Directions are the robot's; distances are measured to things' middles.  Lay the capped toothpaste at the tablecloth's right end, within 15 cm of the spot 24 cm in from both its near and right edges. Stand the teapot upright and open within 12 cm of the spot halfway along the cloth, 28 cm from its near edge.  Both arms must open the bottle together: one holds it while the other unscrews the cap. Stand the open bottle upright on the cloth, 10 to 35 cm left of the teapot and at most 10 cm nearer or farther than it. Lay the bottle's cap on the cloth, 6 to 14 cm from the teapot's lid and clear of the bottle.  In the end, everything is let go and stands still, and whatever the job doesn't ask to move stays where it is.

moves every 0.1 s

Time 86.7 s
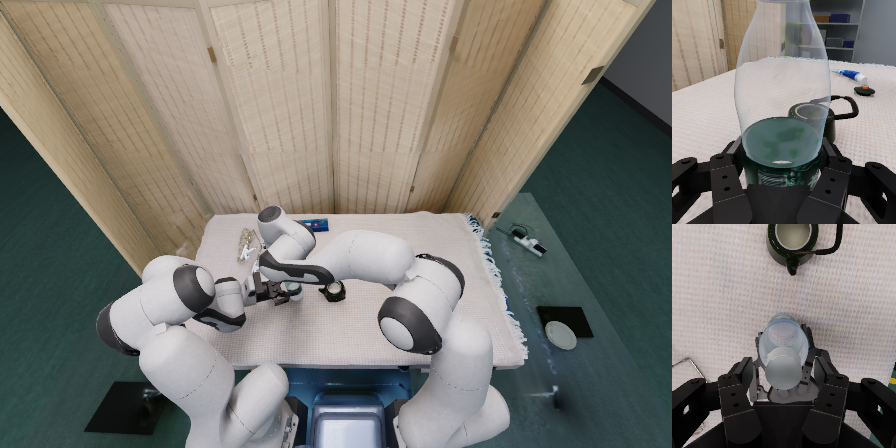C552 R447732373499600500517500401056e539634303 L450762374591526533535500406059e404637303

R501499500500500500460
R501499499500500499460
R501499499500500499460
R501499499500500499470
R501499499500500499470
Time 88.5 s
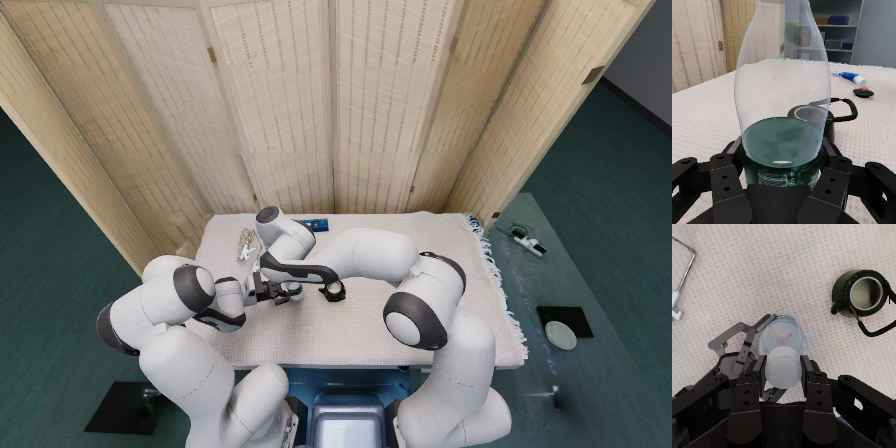C552 R447731372501600502597499474030e541635305 L450762374591526533534500406059e404637303

R499501501498430501490 L498502500
R499502501497430501490
R499504500497430500490
R499506500496430500490
R499507500496430500490
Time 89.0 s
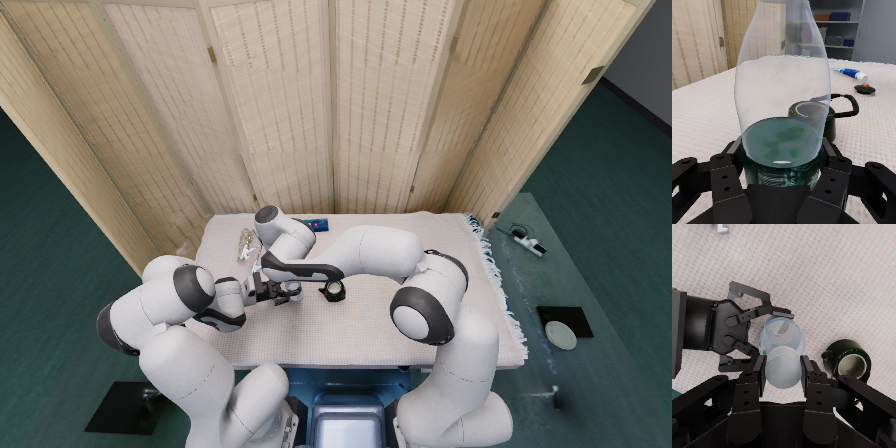C552 R447729372502600503579497561030e544636307 L450763374590527533535500406059e404638303

R498507500496430500490
R498503500496451501490
R498499500496472501490
R498491500496487502490
R498484500497493502490
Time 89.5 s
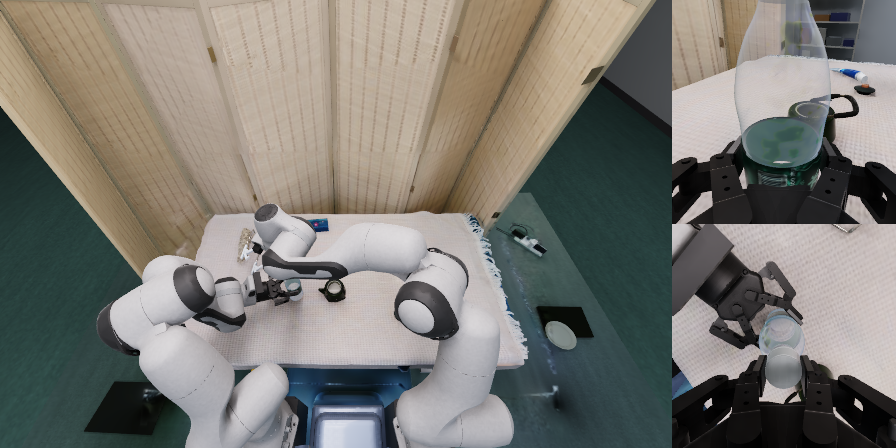C552 R447727372502600503541497591030e546637309 L450763374590527533535500406059e404638303

R498476500497495502490
R498470499497497502490
R498477498497497502490
R498485496497497502490
R498494494496497503490
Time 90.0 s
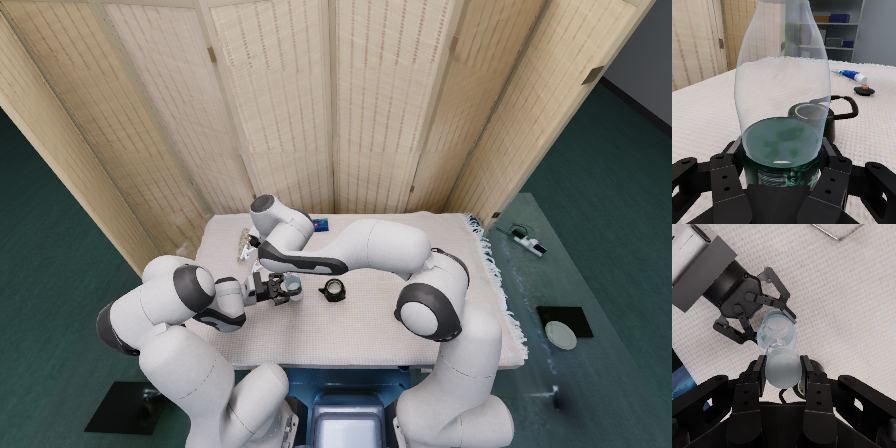C552 R447719374503600504540496592030e546636308 L450762374591526533534500406059e404638303

R498499493496498503490
R498501493495498503490
R498501494496498503490
R499501495497498502490
R499501497
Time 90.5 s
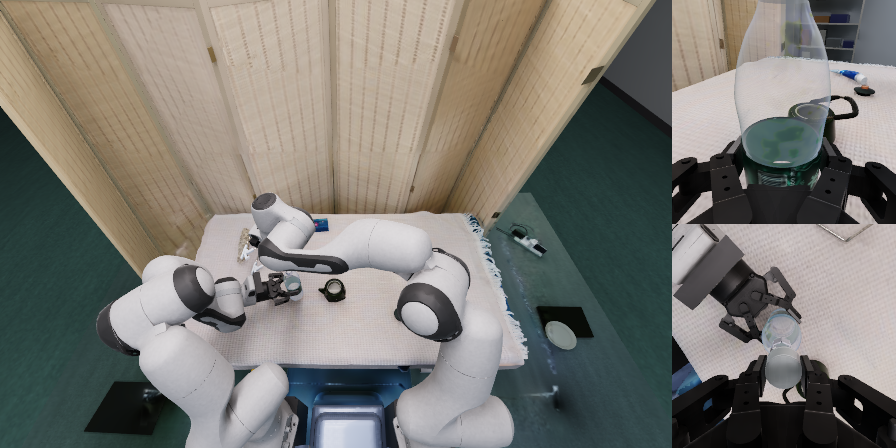C552 R447719373501600501539499592030e547636308 L450762374591526533535500406059e404638303

R499501497
R499502498
R499502499
R500502499
hold
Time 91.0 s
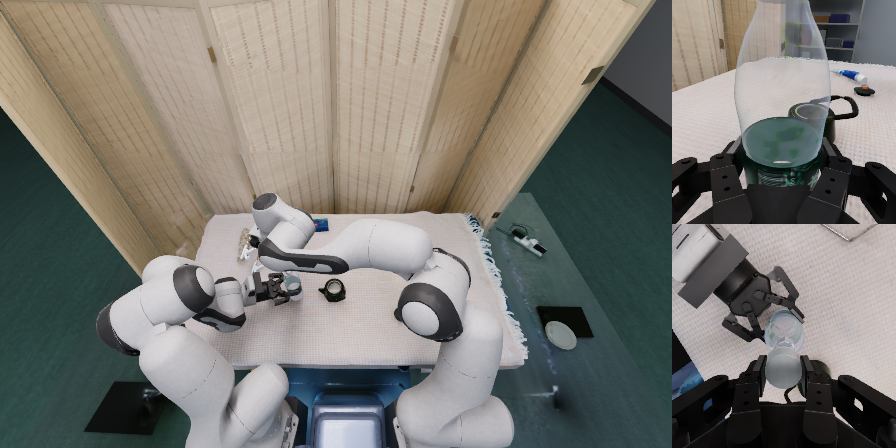C552 R447719372501600500538500592030e547636308 L450762374591526533535500406059e404638303

hold
hold
hold
hold
hold
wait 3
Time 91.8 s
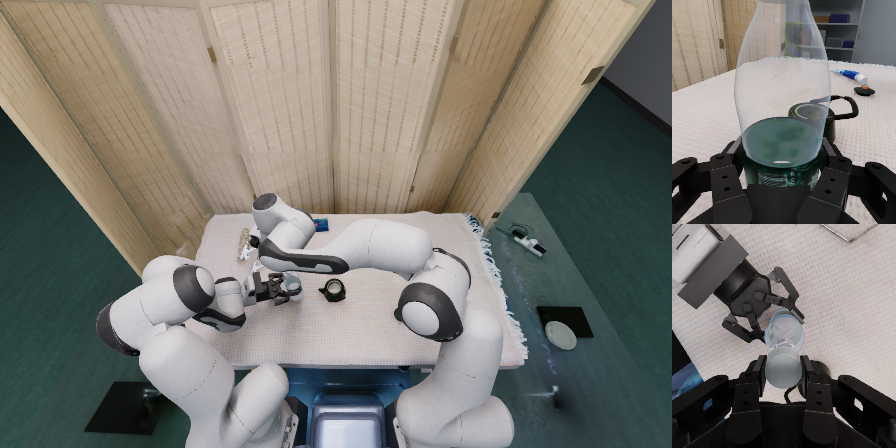C552 R447719372500600500538500592030e547635308 L450762374591526533535500406059e404638303

R514500498 L500500500500500500526
R527500495 L500500500500500500526
R540502493 L500500500500500500526
R549502492 L500500500500500500519
R552505491 L490497496500500500507
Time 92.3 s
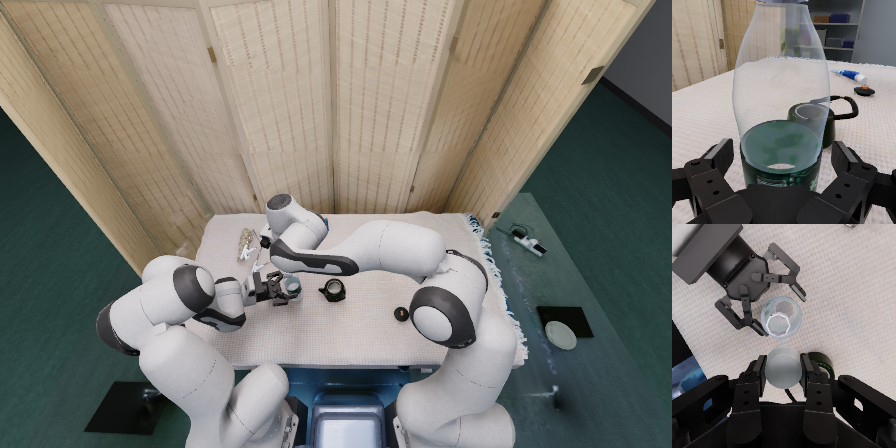C552 R456720370498600498538503592030e552631303 L450762374591526533535500406085e403637303

R552507489502500498490 L480494492
R550510489503500497490 L470492488
R549511489503500497490 L464490485
R547513490503500497490 L463488485
R547514491503499497490 L464487485
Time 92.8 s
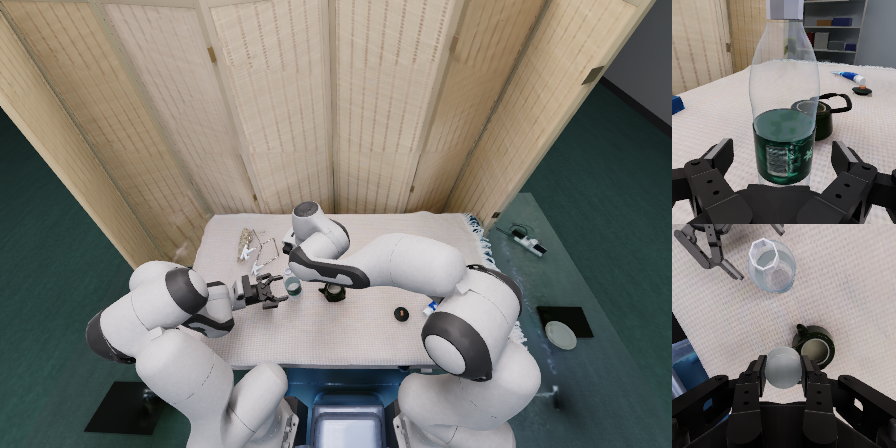C552 R473725366497600497539504592030e555624289 L439760371590524535536501407085e401637300

R546516492504499497490 L466487486
R545517493504499497490 L466487487498502501500
R544518493505500496490 L476491491497502501500
R543518493505500496490 L486494496497502501500
R541519494505499496490 L494497499497503501500
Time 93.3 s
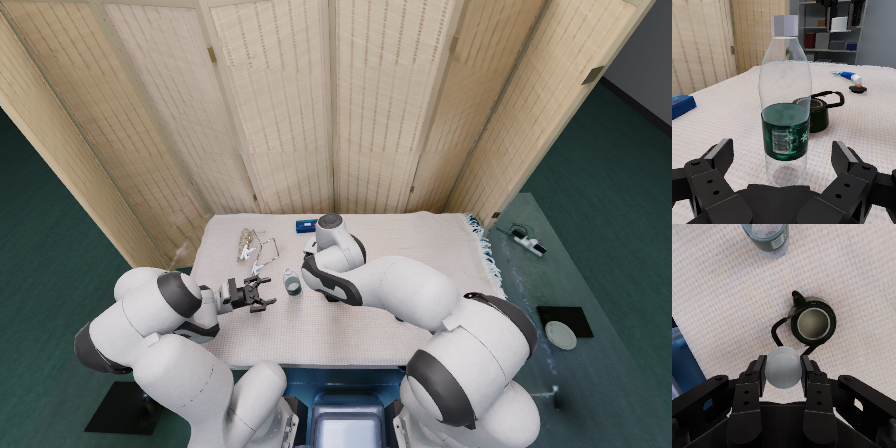C552 R489734363498600497539504592030e548620274 L430757367590524536537502407085e400635296

R540519495504499497490 L499498500497503501500
R537520495503499498490 L499498500497503501500
R533522494 L499498500497503501500
R530523493 L499498501497502501500
R528524493 L499498501
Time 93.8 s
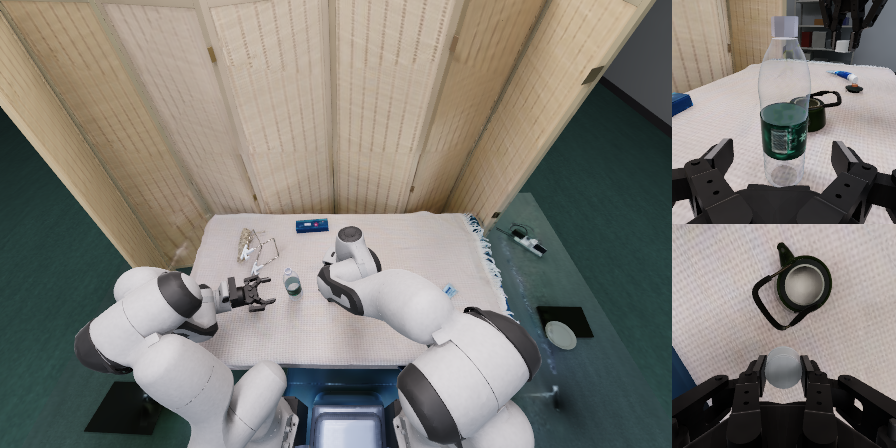C552 R505744360500600499540501592030e545620268 L430756367591525534535500406085e400635296

R527525493
R526526493
R524528493
R524530494 L499502499
R523532496500497501490 L499502499
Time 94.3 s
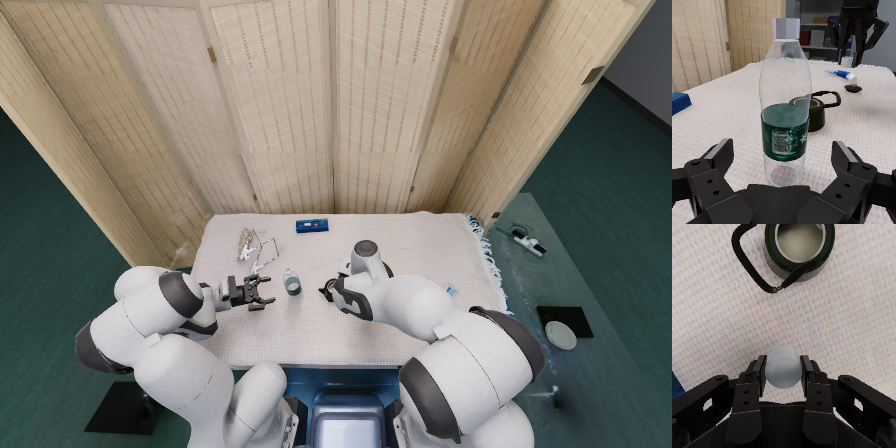C552 R518755357502600501540498592030e547620270 L429756367591526533534500406085e401634296

R522534497499497502490
R519536497498498503490
R516538497498499504490
R513540497498499505490
R510539497498500505490
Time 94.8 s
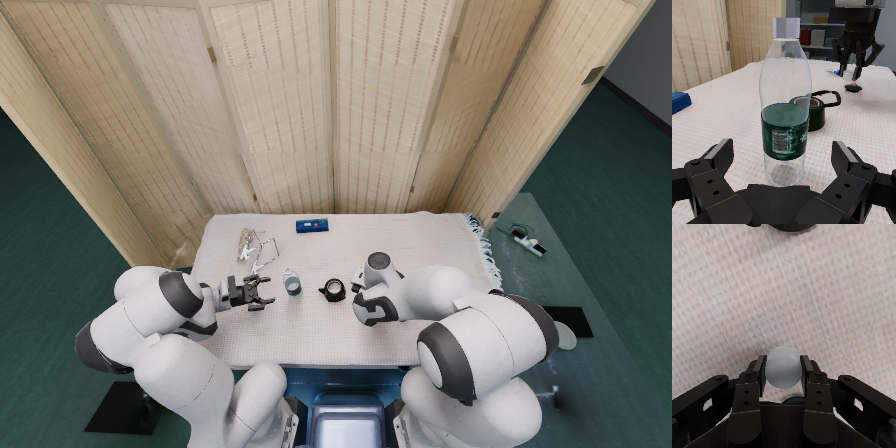C552 R530767355504600502538496592030e557621280 L429756367591526533534500406085e401634296

R503531497497500505490
R498528498497500505490
R496524500498499503490
R496522502
R496520503
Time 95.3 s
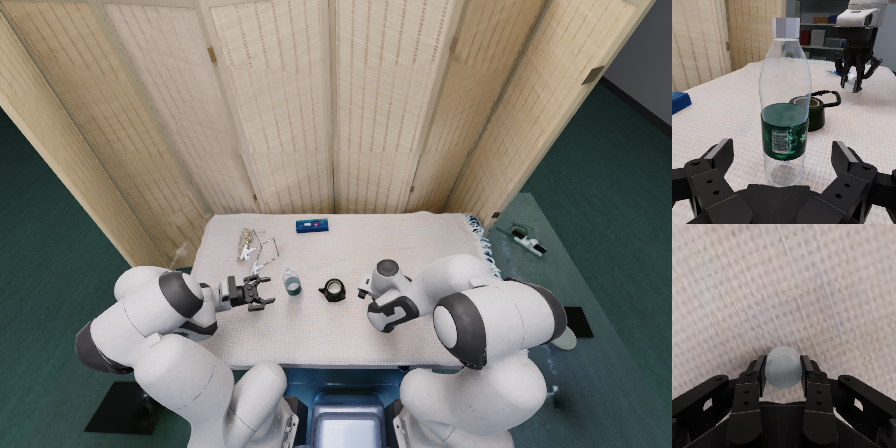C552 R534776353501600500538499592030e566624290 L429756367591526533534500406085e401634296

R495517504
R494516506
R493515507
R493514508
R493515509
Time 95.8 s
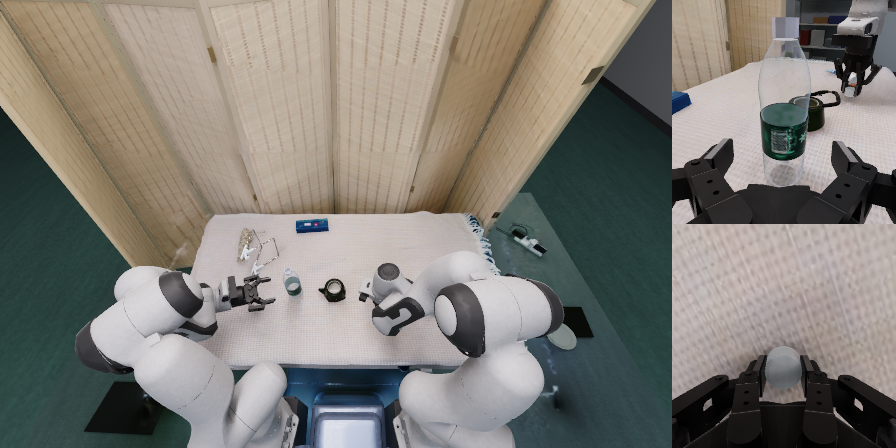C552 R535780352501600500538499592030e568626295 L429756367591526533534500406085e401634296

R493514509
R493512509
R493510509
R493507509
R493506509
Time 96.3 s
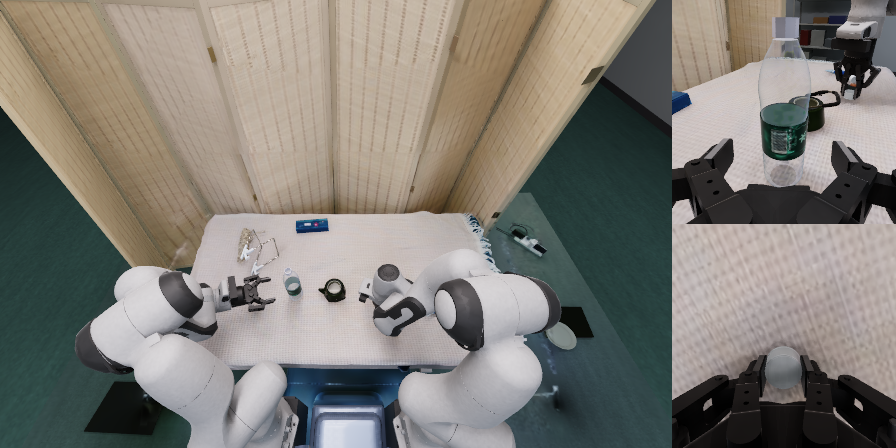C552 R535782352501600500539500592030e569627297 L429756367591526533534500406085e401634296

R494506509
R494506509
R494506508
R496505505
R498503503
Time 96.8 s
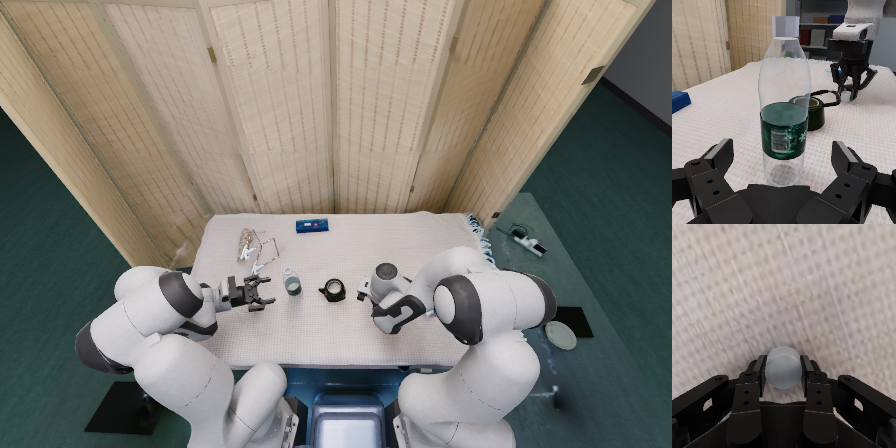C552 R533783354500600500538500592030e569629300 L429756367591526533534499406085e401634296

hold
R502499500
R503498499
R503498499
R503498499
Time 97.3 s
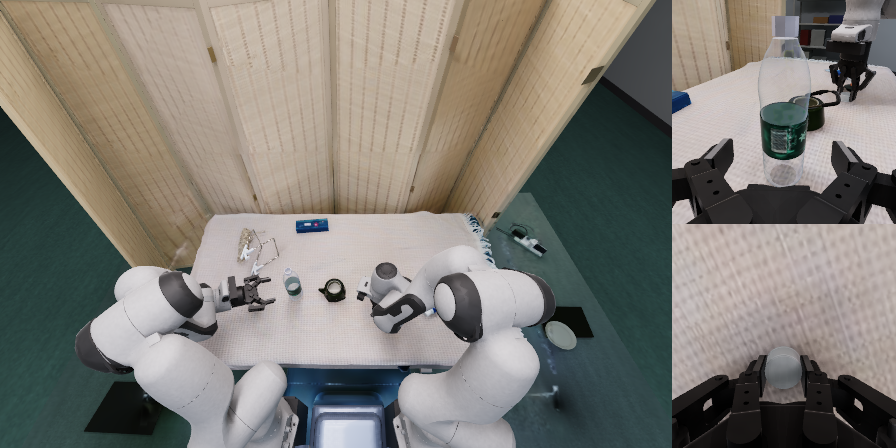C552 R532784354499600499538501592030e570630301 L429756367591526533534500406085e401634296

R502497499
R502497499
R502497500
R502497500
R501497500
R501497500501500500526
R501497500501500500526
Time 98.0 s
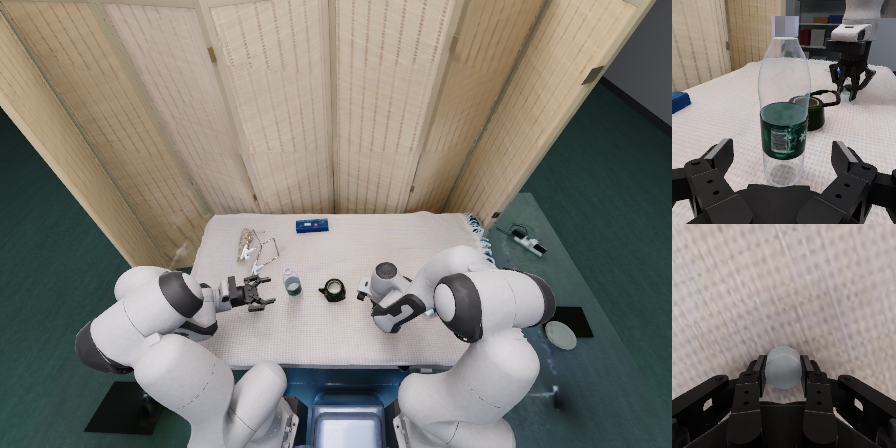C552 R533784354500600500538500592034e570629300 L429756367591526533534500406085e401634296

R501498499500500500526
R500499498500500500519
R500500497500500500506
R500501497
R500501497
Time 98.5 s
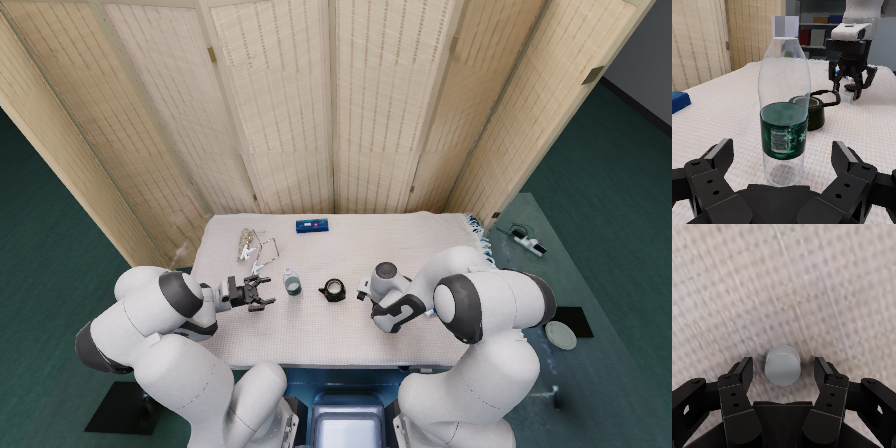C552 R533783354500600500538500593056e569629300 L429756367591526533534500406085e401634296

R500500497
hold
hold
hold
hold
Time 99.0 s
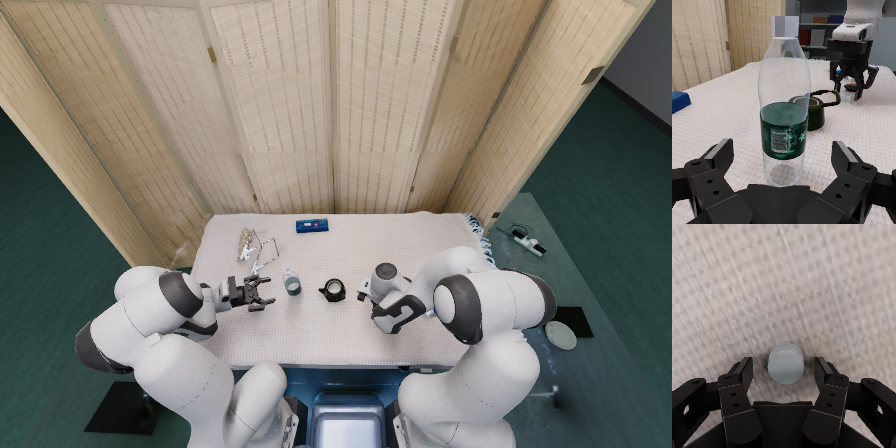C552 R533783354501600500538500593056e569628298 L429756367591526533534500406085e401634296

R499480501
R499460501
R502443500
R509434499501498497500
R513432497501498495500e409479394
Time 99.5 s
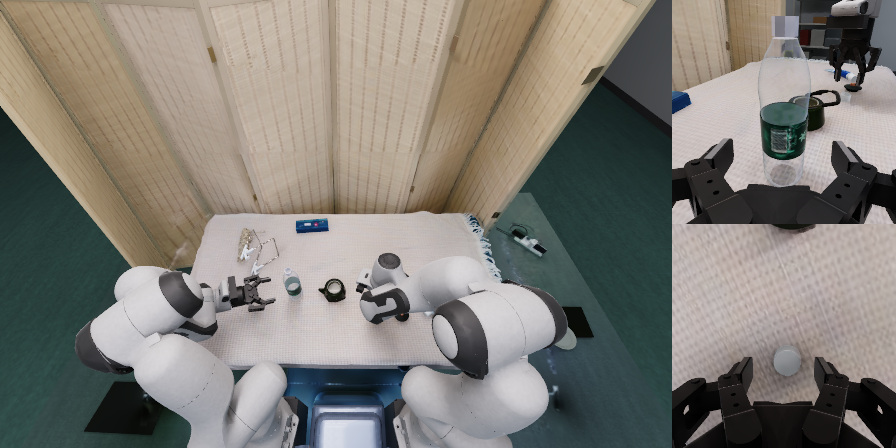C552 R530769355496600498540503592056e562622284 L429756367591526533534500406085e401634296

R513429496502498494500e410490393
R508443498503497496500e432497415
R501458501504497497500
R497477502503497499500
R496493500500498502500
